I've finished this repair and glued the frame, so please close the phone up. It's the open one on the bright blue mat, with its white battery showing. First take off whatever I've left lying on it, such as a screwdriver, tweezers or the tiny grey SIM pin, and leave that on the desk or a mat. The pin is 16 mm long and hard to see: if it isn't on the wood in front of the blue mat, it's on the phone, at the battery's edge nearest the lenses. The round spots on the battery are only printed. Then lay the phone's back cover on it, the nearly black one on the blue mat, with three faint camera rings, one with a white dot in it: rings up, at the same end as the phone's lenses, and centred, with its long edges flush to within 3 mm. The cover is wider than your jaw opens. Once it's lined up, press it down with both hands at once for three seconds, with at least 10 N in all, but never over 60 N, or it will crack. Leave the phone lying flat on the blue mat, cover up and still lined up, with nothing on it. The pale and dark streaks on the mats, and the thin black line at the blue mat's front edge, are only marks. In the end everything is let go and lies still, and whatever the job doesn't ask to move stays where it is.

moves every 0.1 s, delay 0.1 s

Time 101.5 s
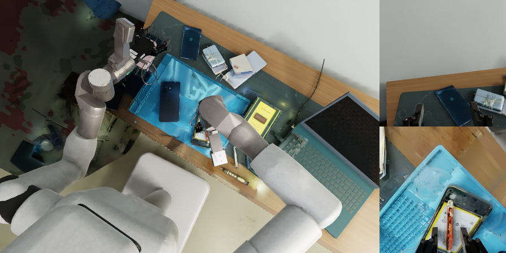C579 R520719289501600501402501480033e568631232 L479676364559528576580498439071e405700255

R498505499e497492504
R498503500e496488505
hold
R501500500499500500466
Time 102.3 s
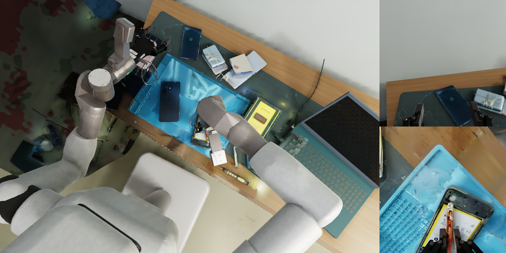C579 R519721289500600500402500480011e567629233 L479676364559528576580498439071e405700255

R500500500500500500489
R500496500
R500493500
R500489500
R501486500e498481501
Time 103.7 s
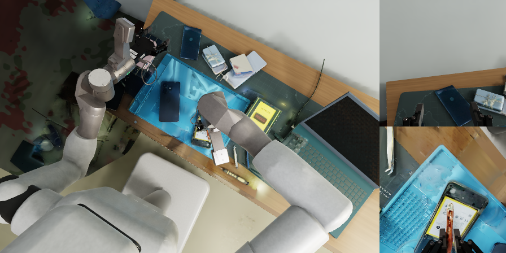C579 R521714290500600500402500479012e567621233 L479676364559528576580498439071e405700255

R511499510
R511499510e498495502
R508499508e496491502
R511499508
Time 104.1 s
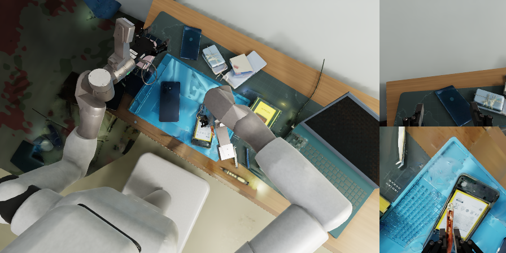C579 R524714293499600500402499480012e566621233 L479676364559528576580498439071e405700255

R511499509
R511500510
R510501510e497497503
R510501509e494491504
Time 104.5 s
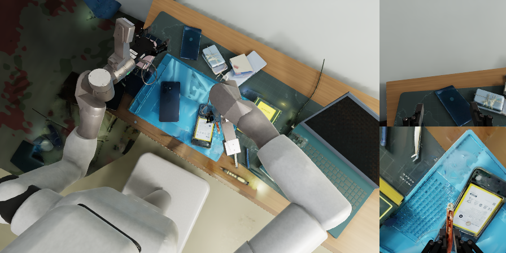C579 R529714297499600500402499480012e566621234 L479676364559528576580498439071e405700255

R510499507
R511500508
R510502509
R513502510
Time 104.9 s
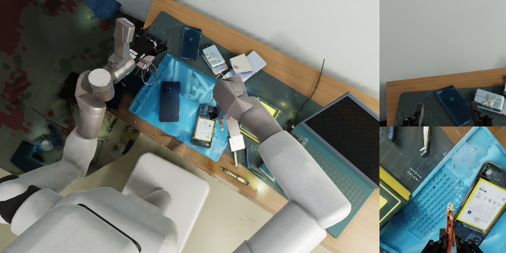C579 R533714301499600500402499480012e564618235 L479676364559528576580498439071e405700255

R513501510
R513501509
R510501507
R508505506e492494506
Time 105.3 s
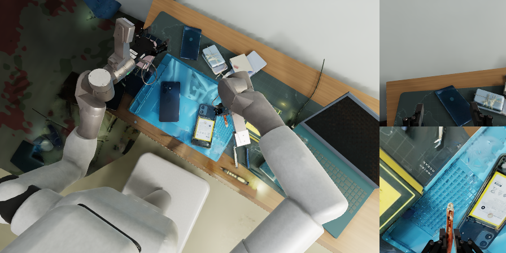C579 R537715304500600500402500480012e561617237 L479676364559528576580498439071e405700255

R507508506e490496507
R510509507
R508509507
R505510504
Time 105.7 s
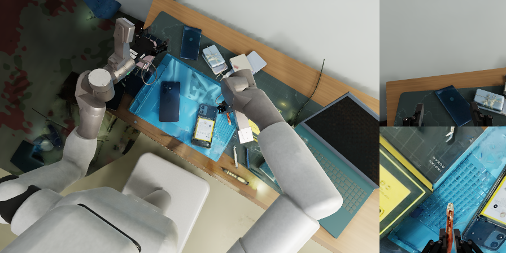C579 R540717306500600500402500480012e559616239 L479676364559528576580498439071e405700255

R504509503e492499506
R502508503e492497506
R504507502
R501505501
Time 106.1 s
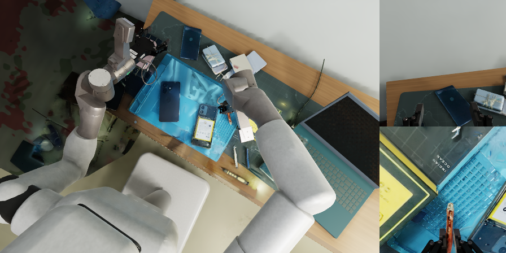C579 R542721307500600500402500480012e557617241 L479676364559528576580498439071e405700255

R500505500
R500504500
R500502500500500500514
R500500500500500500513
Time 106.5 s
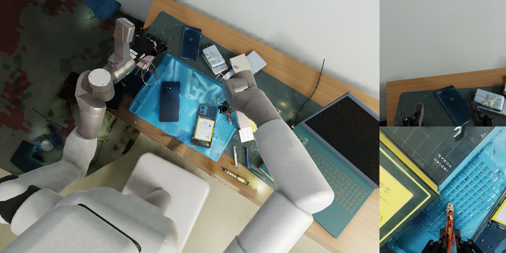C579 R542722307500600500402500480012e556617241 L479676364559528576580498439071e405700255

R500494500500500500510
R499488500
R500485500
R501485501
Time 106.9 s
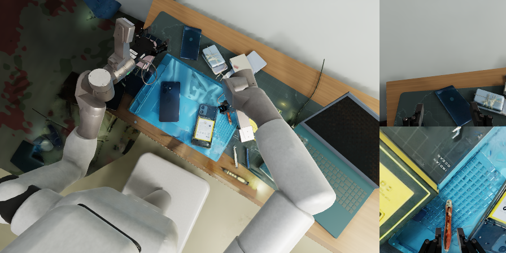C579 R542719307500600500402500480023e556616241 L479676364559528576580498439071e405700255

R500491501
R499496501e497494500
Re497496501
hold
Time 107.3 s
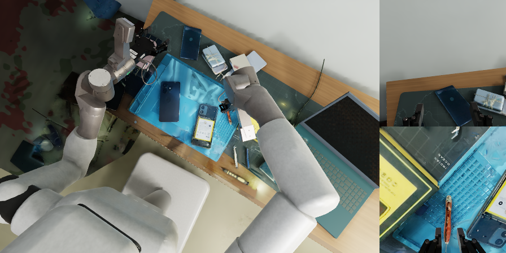C579 R542716308500600500402500480023e556614240 L479676364559528576580498439071e404700255

hold
hold
R496497501501501502500 L500501496502503507492
R494492502501502503500 L499501491503506515492
R495489503501503503500 L500499488504508517488
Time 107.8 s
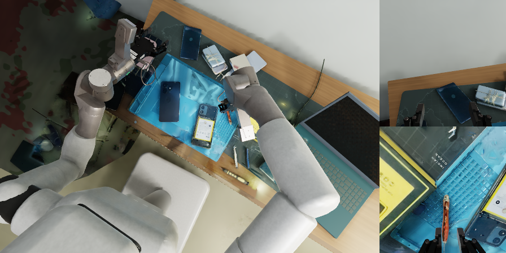C579 R540716308498600500402498481023e556613240 L478678363558532575578504438066e401699257

R494489504502503503500 L501498488505509517492
R493490504502503503500 L500501487504510517488
R491490504501503504500 L500501487504510517491
R490491505501503503500 L499502487505510516487
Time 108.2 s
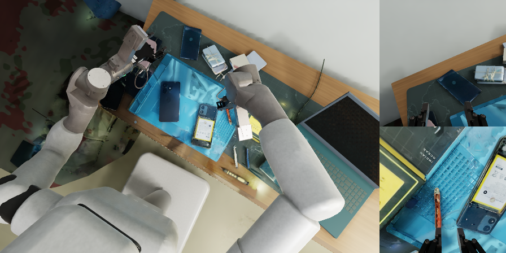C579 R536711309492600502401493485023e557611239 L478678358558544569564528428051e388692267

R490492505502503503500 L500503486504511516491
R489494506502502503500 L499504486504511516488
R488496505501503503500 L499503487505511516492
R487497506501503503500 L499505486504512515488
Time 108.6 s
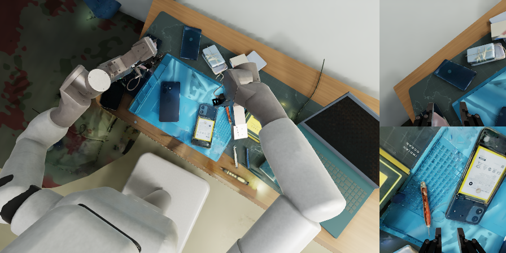C579 R531709311487599504401488490023e556610239 L477680352557553563543545422036e377682275

R488497506501503503500 L499505486503512514491
R494498505 L499503492503508509495
R494499505501502501495 L500503492503508509491e487477511
R490499505501502502495 L500506487502511511492
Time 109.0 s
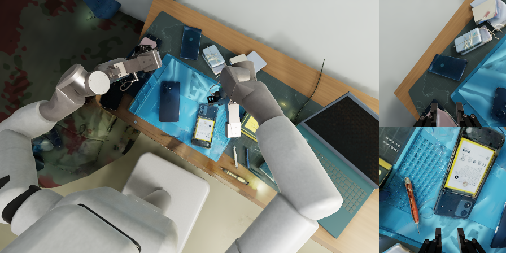C579 R527708312484599506402484493022e555609240 L477682348557560557525554419026e370672280

R492499503 L499503491502508509495
R492499504500502501500 L498504492503508508500
R489499505500503502500 L499507488503511510500
R493499504e501505501 L498506491502508509500
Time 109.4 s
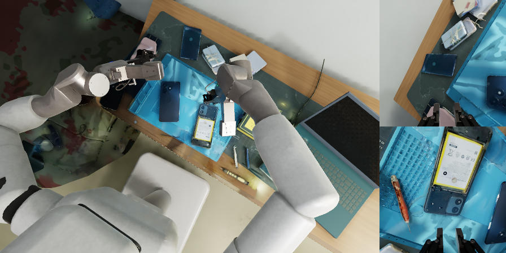C579 R523708314481598506402482495019e554610241 L477684344556564552508558419021e367664283

R493500504501502501500e502506501 L499505491502509508500
R488500505501504504500 L500507488502512509500
R490500503500503503500 L499506491501509508500
R490501503500502502500 L499506492502509508500
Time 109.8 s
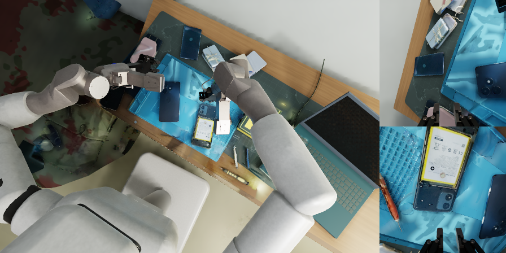C579 R519708315479597508402479499019e553611242 L477687340555570546490560421021e364658285

R489501505500502502500 L498508490502512509500
R491501504 L497508492501509507500
R491501504500502501500 L497507493502509507500
R489500505500504502500e500507502 L498509490502512509500
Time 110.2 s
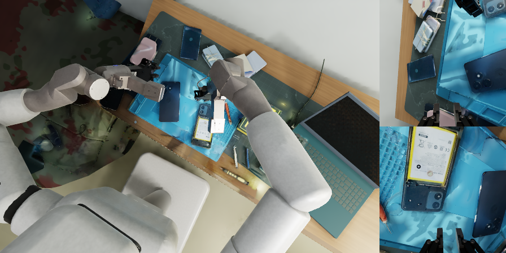C579 R513707317475597508403475501019e552612243 L476690335553575540469561427021e363654287

R492501503500503502500e502508501 L498508493501509507500
R490501503500502503500 L498508494501509506500
R490501504500503503500 L498510491501513507500
R491500504500502502500 L497508493501510506500
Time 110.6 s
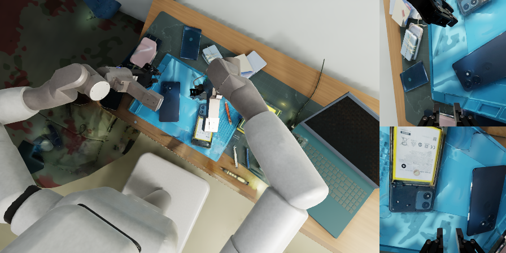C579 R510708318473596509404473505019e551613244 L476693332552579533454559433021e363652287

R492501504500502502500 L497509494501509506500
R490501504499503502500 L498511492501513507500
R492501503499503501500 L498509494501510506500
R492502504500502501500e500507502 L498509494501510505500
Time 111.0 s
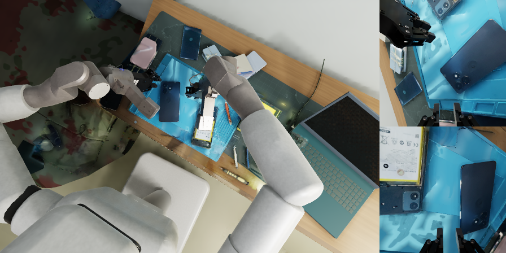C579 R505708319470595509405469509019e550614245 L475697329549583526438555444021e364651288

R492502504500503502500e501509501 L499511491501514506500
R492501503500503503500 L498510494501510505500
R494502503499503502500 L498509495501510504500
R493504503499503502500 L498511494501513505500e502494504
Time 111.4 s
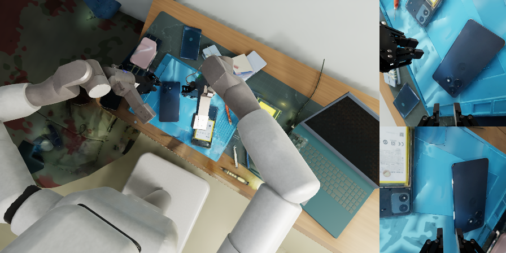C579 R502708320468594510406467512019e549616246 L475700326548585520427552456021e364651289

R494504502500502502500 L498511495501511505500e503493505
R495505502499502502500 L499509497501509504500
R495505502499502502500 L499508497500509503500
R495505501499502501500 L498509496500509503500
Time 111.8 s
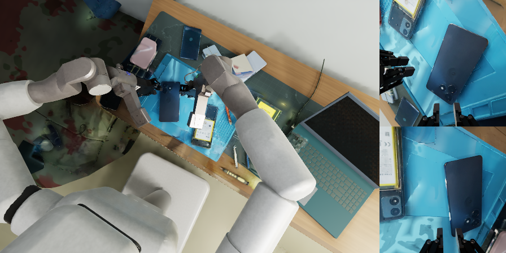C579 R499710321465593510408464515019e548618246 L475704323546588513417548471021e365649290

R496504501500502501500 L498508497500508503500
R497504502500502501500e503509500 L498507498500507503500
R497504500e503510500 L499507499501507503500
R497504501499502502500 L499507498501507502500e503494504
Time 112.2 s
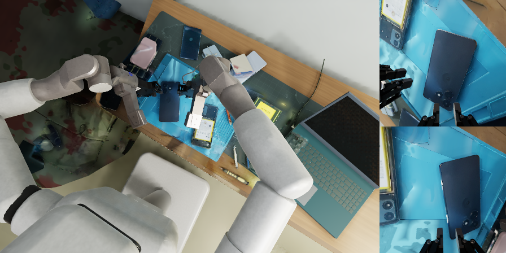C579 R497711321464593510409463517019e548620247 L475707322544589508413545481021e367649291

R499503502 L499506498500506502500e502492504
R500503501500502501500 L499504500500505501500
R498503501 L500503500500504501500
R498502500 L501503499500503500500
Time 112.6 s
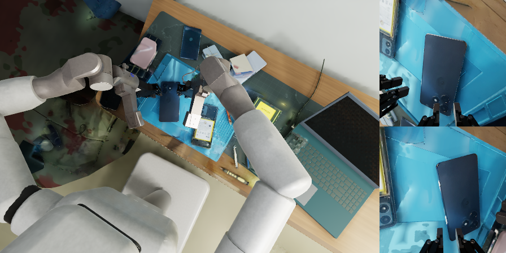C579 R497712322463592511410462520019e549621247 L474709321543590505411543487021e367648292

R499501500499501501500 L501503500500503500500
R499501501 L501503500500503500500
L501503500500504500500
R499501500499501501500e503508499 L501503499500504500500e502494503
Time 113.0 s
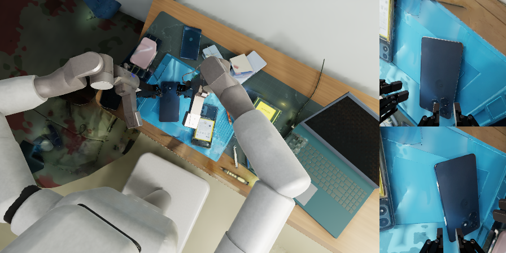C579 R496712322462592511410461521019e549622247 L474710321542591503410542492021e368648293

Re503508499 L501503500501503500500e502493504
R499501500 L500502500501503501500
R500501501 L500503501500503501500
R500502501500501501500 L501503500500504501500
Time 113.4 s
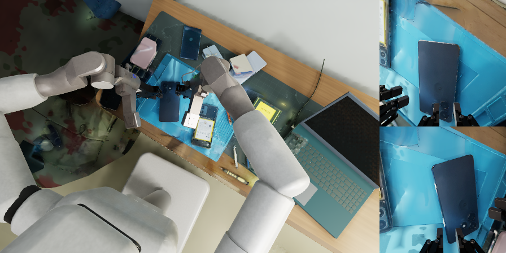C579 R496713322462592510411460522019e549624247 L474712320542591501409542497021e369647293

L500503500500504501500
L500503500500504500500
R500500501500501501500 L499503501
L500502500
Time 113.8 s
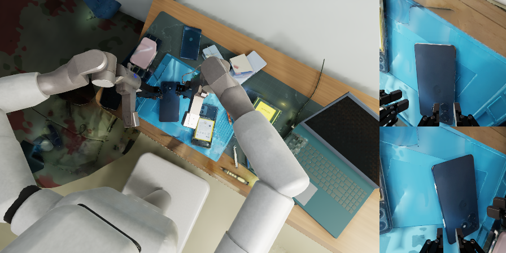C579 R496713322461592510411460522019e549624247 L474713320541591499409541502021e370647294

hold
hold
hold
hold
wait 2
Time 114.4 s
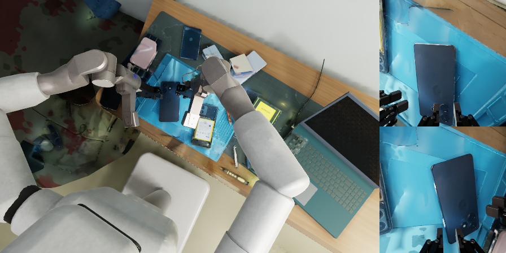C579 R496713322461591510411459523019e549625247 L474713320541591499409541502021e370647294

R499504500 L500504501
R498507501 L501507501500501501500
R498509500 L500509501
R497508500 L500508501
R497508500499500500500 L500507501
